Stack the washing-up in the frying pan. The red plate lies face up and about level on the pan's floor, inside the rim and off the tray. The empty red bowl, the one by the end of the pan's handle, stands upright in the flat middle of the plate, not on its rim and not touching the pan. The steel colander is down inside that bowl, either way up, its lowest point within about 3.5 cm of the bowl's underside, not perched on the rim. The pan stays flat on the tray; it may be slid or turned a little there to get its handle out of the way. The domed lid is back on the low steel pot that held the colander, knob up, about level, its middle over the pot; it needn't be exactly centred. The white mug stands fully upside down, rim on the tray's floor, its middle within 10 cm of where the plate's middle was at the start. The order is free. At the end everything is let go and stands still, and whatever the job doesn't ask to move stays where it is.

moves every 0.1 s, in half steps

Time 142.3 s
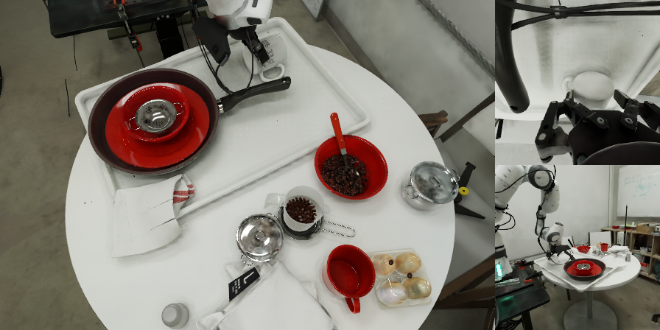C562 R506663418532593519449500586088e426512429

R511530493
R511518493
R509512493
R509510493
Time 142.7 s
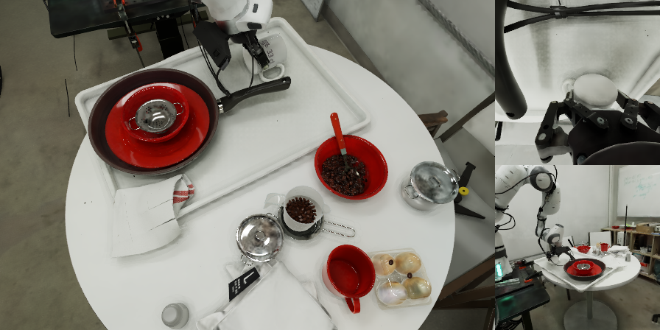C562 R506665418532592520450499586088e427514427

R509508495
R508508497
R506506499
R504504498500502500460
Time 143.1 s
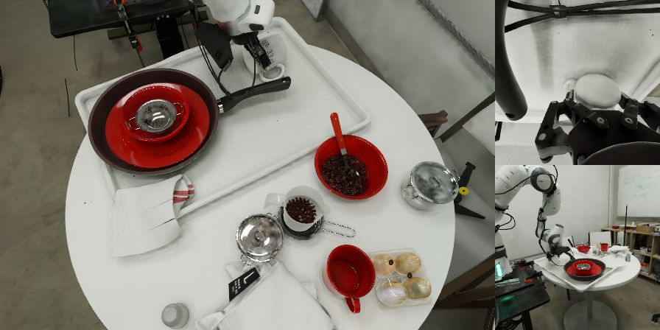C562 R507666417532593519449500586087e428515427

R502502498500502500460
R500500498500502500460
R500500498500502500460
R500500498500500500460
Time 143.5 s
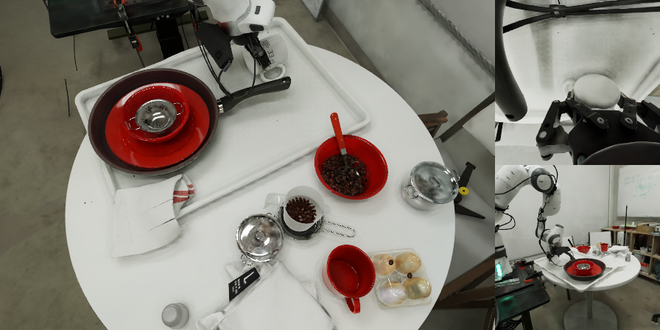C562 R508666417532593519450500587084e428516427

R500500498500500500460
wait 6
R498478498495498507490
R498456500490498515490
R496440500481496528490
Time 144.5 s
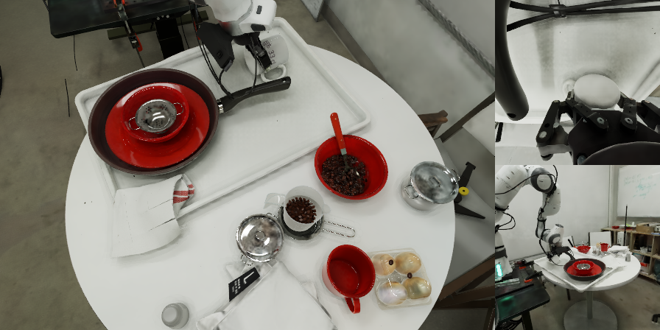C562 R508666416531594518450500587084e431514429

R492424499471494541490
R488420501464492552490
R487422507468494547490
R483420506464494550490
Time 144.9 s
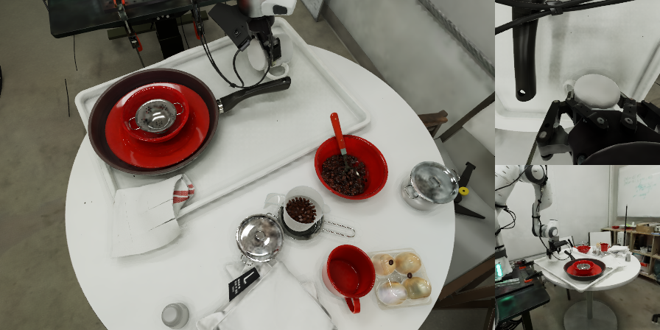C562 R511661416511599504446502584084e450503442

R475422503459496555490
R466428500456496563490
R474430497452496565490
R485434494450496564490
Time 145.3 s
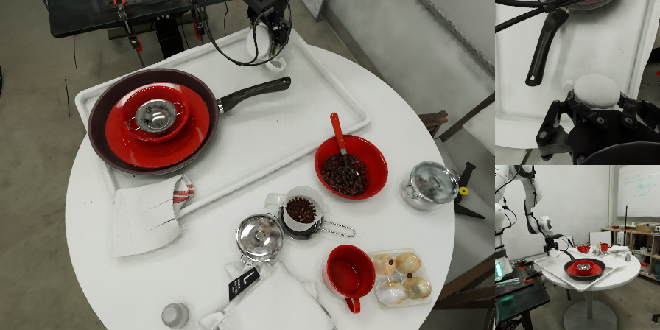C562 R508655416486598486442503581084e463497458

R485444488450496564490
R484456486450496564490
R484470482450496566490
R486486482450496566490
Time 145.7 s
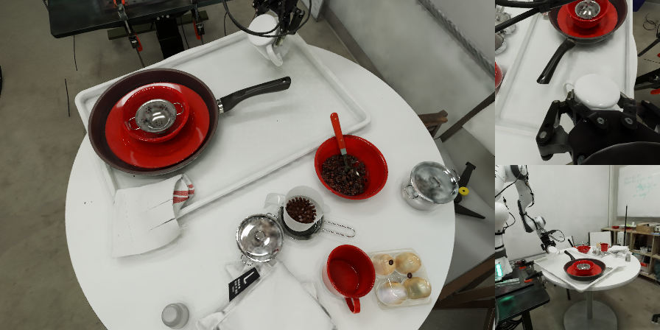C562 R508647416455580459437504577084e475499470

R488498482451496569490
R490506483451496569490
R492512483456496561490
R494518485461498554490
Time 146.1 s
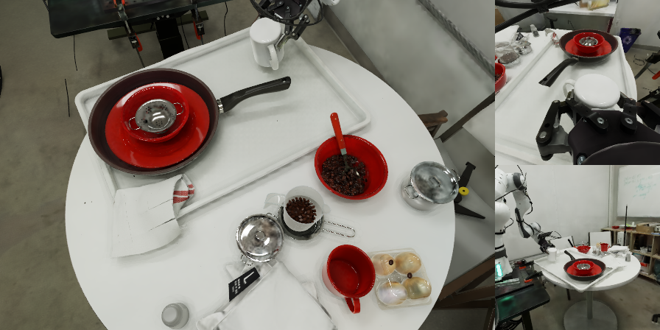C562 R508649415437552442433502574084e489512476

R492524487473500537490
R489526489483502526490
R487520488490504517490
R485512490493506511490
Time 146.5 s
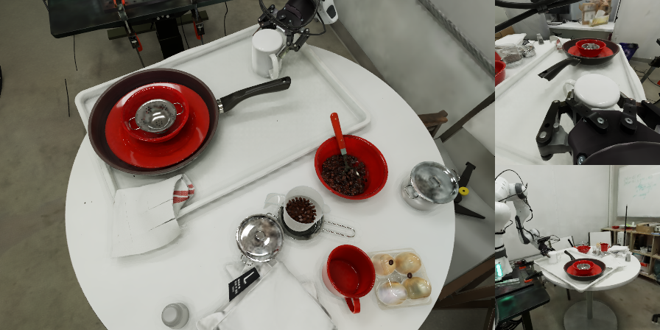C562 R509656414434541437431501573084e497524478

R485498494495506509490
R486494500497504508490
R483494504499504506490
R481494504499504506490
